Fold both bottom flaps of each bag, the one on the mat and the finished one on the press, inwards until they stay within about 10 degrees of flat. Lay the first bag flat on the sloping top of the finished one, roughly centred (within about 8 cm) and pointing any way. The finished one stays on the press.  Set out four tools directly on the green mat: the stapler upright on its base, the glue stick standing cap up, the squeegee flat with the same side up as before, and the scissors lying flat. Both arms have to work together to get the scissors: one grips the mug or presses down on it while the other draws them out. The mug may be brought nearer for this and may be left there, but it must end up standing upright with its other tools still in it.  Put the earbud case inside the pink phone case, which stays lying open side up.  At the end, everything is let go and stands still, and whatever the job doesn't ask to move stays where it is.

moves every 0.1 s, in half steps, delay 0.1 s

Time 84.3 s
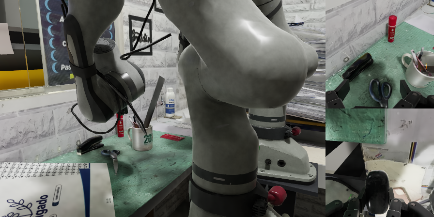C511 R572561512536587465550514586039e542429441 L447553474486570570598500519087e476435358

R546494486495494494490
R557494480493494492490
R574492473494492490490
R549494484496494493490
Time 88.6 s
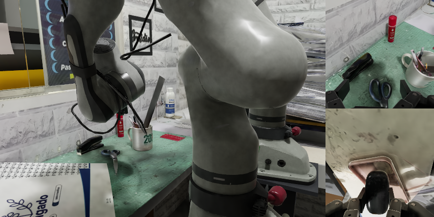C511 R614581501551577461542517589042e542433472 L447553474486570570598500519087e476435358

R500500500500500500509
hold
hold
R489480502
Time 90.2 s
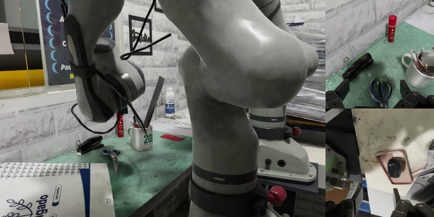C511 R599559501551577461542517589054e540430439 L447553474486570570598500519087e476435358

hold
hold
hold
hold
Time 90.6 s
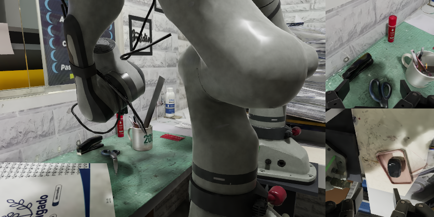C511 R599559501551577461542517589054e540430439 L447553474486570570598500519087e476435358

hold
hold
hold
hold
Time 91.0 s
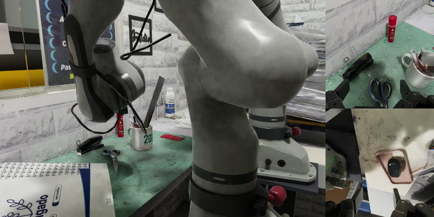C511 R599559501551577461542517589054e540430439 L447553474486570570598500519087e476435358

hold
hold
hold
hold
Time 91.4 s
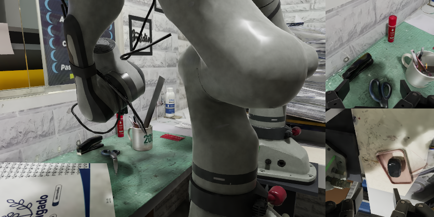C511 R599559501551577461542517589054e540430439 L447553474486570570598500519087e476435358

done
